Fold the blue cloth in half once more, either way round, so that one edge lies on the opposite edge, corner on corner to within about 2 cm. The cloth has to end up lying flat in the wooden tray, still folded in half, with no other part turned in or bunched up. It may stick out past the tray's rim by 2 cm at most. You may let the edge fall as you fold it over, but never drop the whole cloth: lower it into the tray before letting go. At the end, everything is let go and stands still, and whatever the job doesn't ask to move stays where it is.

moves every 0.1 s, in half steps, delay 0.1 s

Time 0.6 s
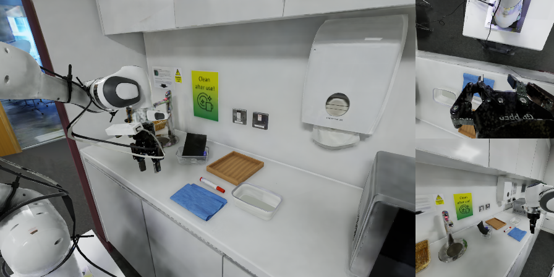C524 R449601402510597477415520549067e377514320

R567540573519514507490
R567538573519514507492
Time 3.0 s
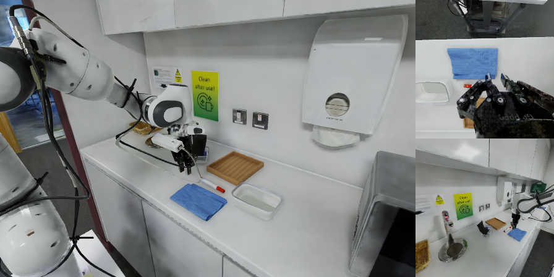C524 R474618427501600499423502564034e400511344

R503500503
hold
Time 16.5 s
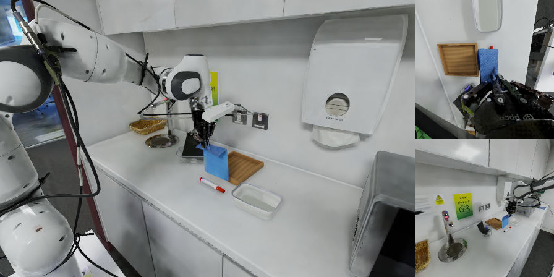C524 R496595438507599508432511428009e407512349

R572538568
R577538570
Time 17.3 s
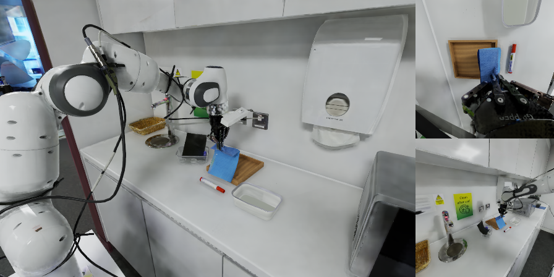C524 R512606458507599509433512427009e422522369

R584532566
R578530561
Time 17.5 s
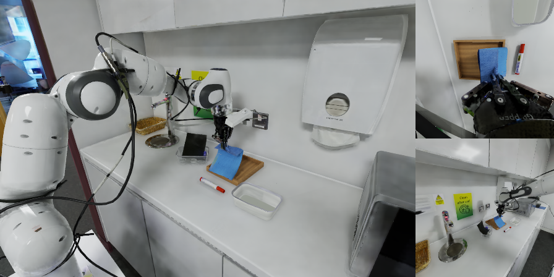C524 R517609463508599509433512427009e426527374

R563522545
R554524538
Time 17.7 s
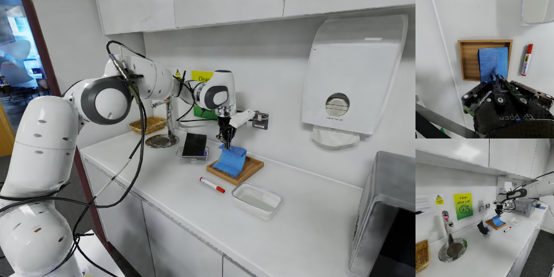C524 R521611467508599509433512427009e430531378

R545524530
R539524525
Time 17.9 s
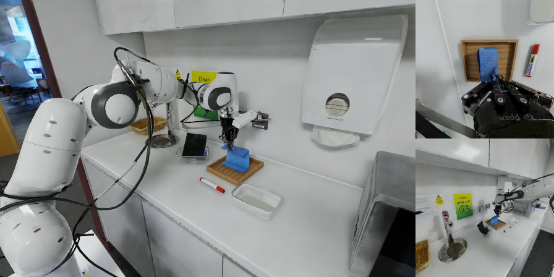C524 R524613470508599509433512427009e432535381

R536522520
R533520517
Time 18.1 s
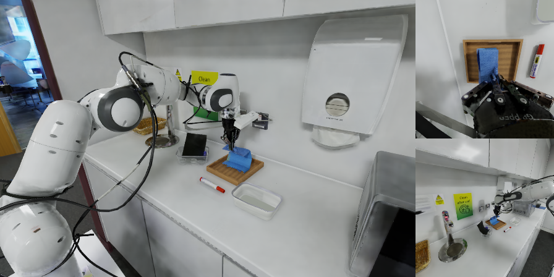C524 R526615472508599509433512427009e434538383

R530516514
R526512511
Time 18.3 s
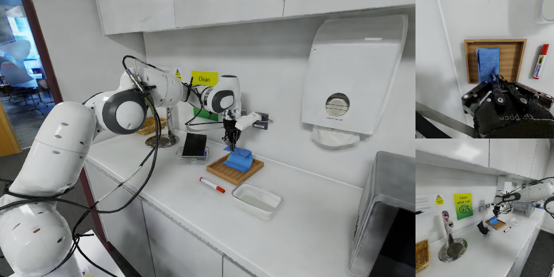C524 R527617473508599509433512427009e436540385

R524512509
R524510509
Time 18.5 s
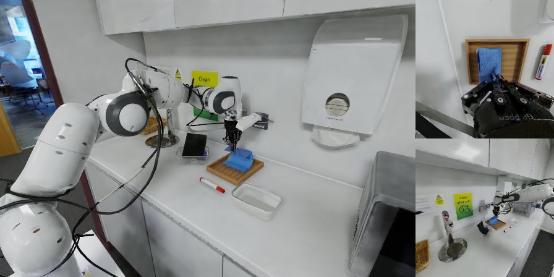C524 R528618474508599508433512427009e437542385

R521510508
R518506505
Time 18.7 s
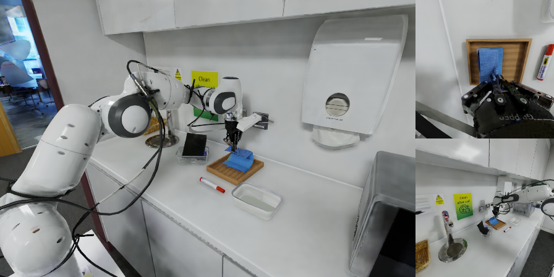C524 R529618475508599508433512427009e437543386

R515504502
R514500498
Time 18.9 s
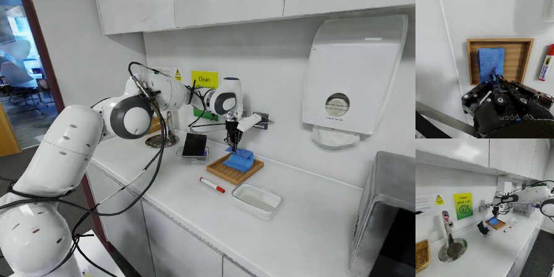C524 R529619476508599508433512427009e438544387

R511498496
R511498494
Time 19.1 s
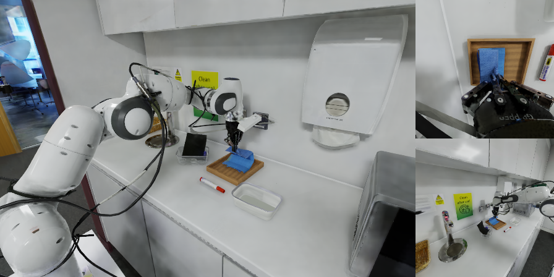C524 R530619476508599509433512427009e438545387

R507500496
hold
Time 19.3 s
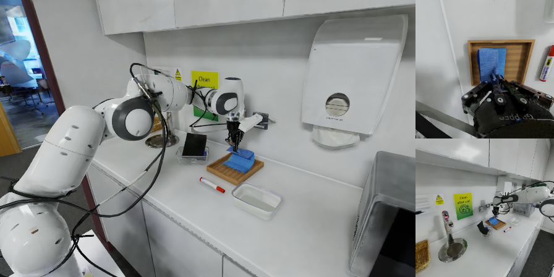C524 R531619475508599509432512427009e439545386

hold
R497502503
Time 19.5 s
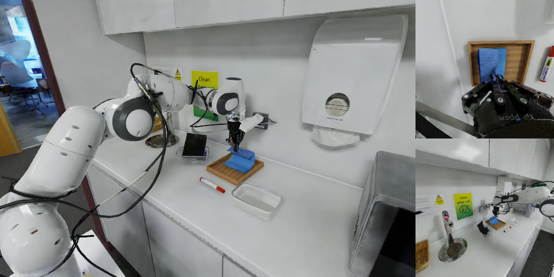C524 R531619475508599509432512428009e439545386

hold
hold
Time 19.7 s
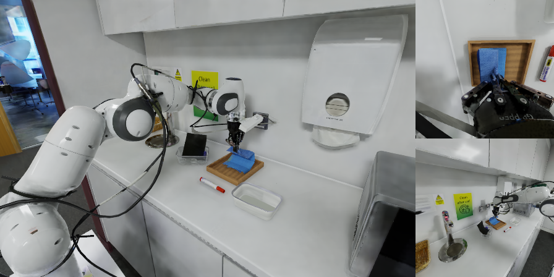C524 R531619475508599510432512427009e439545386

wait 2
R487514485
R475526472
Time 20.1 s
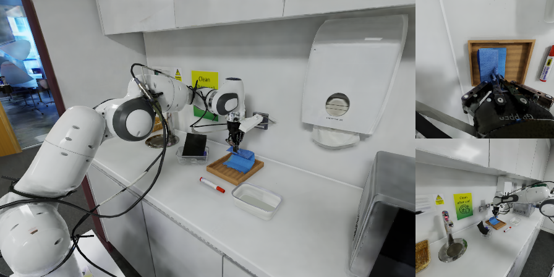C524 R531619475508599510432512427009e439545386

R474528470
R471534469
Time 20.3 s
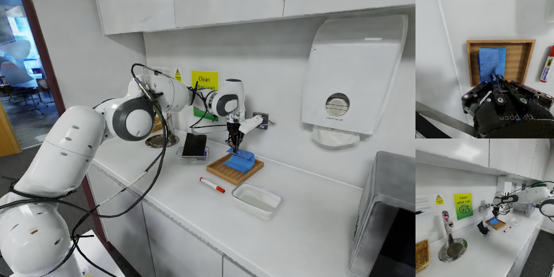C524 R531621474507599509432512427009e439545386

R469532470
R468530472
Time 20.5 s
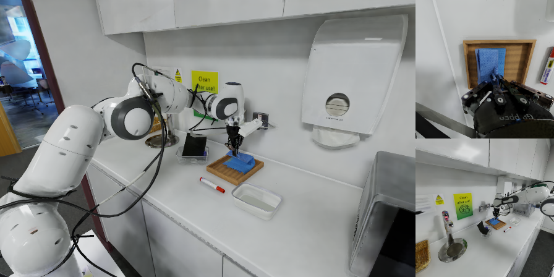C524 R530624473507599509432511427009e439544386

R471522476
R474518479
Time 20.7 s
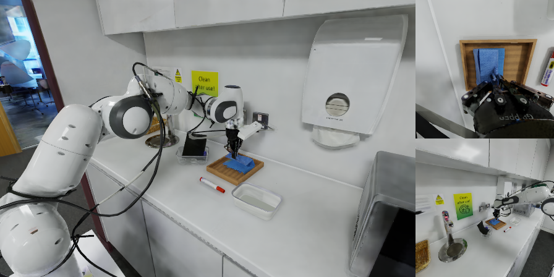C524 R529627472507599509432511427009e438543385

R478514482
R481514485
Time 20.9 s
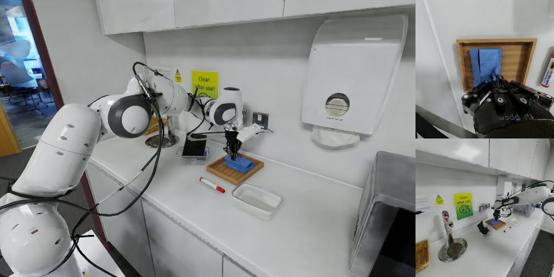C524 R528629471507599509432511427009e438542385

R483514486
R483514486
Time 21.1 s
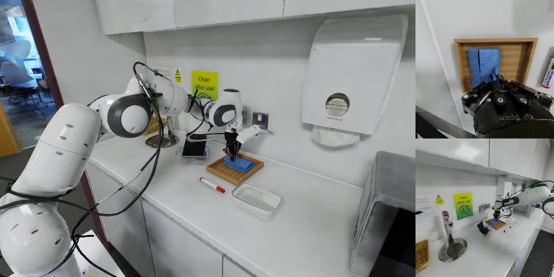C524 R528630471507599509432511427009e438542385

R485514486
R486510488
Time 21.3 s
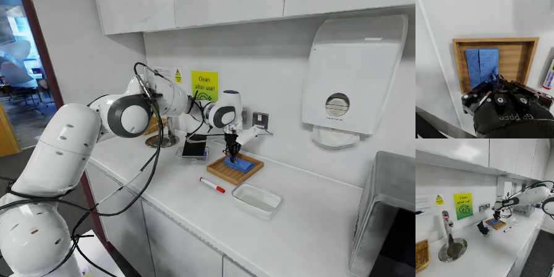C524 R527632471507599509432511427009e438542385

R486506488
R486500490
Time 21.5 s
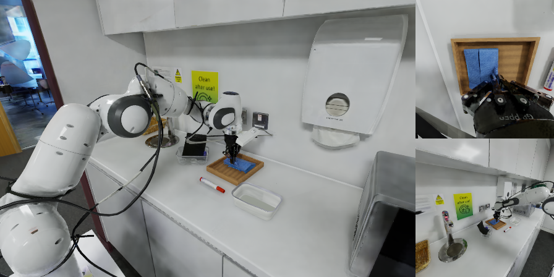C524 R527633470507599509432511427009e438542385

R486498490
R486498490
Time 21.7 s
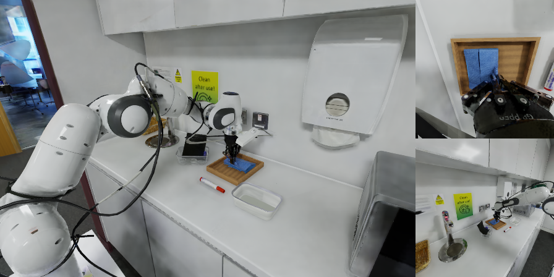C524 R527633470507599509432511427009e437542385

R486498490
R486500488
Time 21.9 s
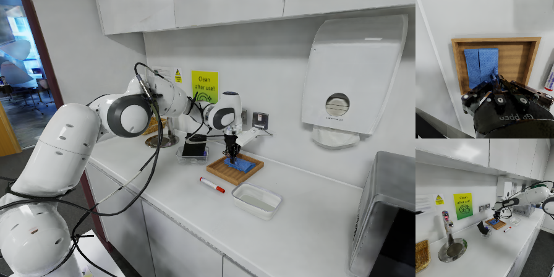C524 R527632471508599510432512427009e437541385

R485504486
R489508487
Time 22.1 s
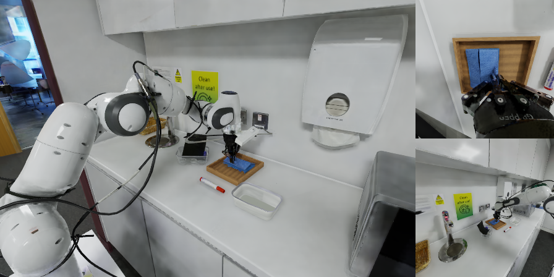C524 R527632471508599510432513427009e436540384

R494510489
R500508494
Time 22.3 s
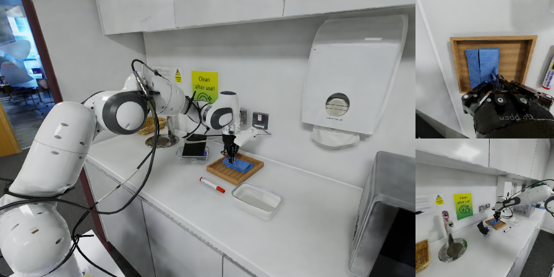C524 R525632470508599510432513427009e436539383

R503504497
R506502500
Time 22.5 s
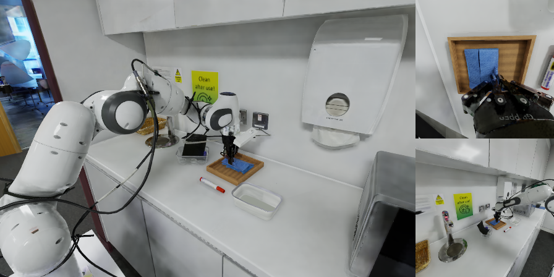C524 R525633469508599510432512427009e435539383

R506500500
R506500500
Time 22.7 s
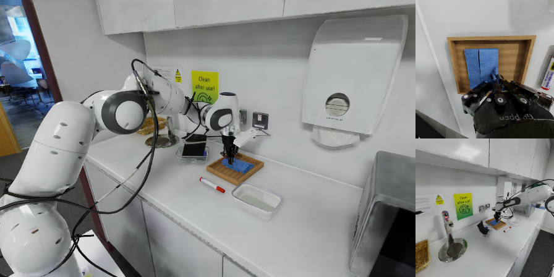C524 R525633469508599510432512427009e435539383

R506500500
R505500503
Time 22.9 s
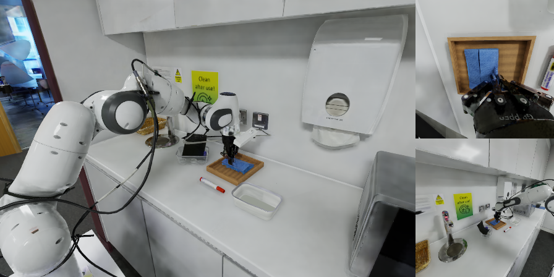C524 R525633469508599510433512427009e435539383

R505500503
R505500503
R505500503
R505500503
R503498503500500500518
